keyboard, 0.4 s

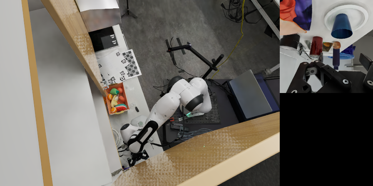R 11 1295 -96, 32 60 -73, 90 5 43, 87. Camera 1474, 0 94 33, 100 0 0

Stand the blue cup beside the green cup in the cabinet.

> d7 f24 s2 q2 l1
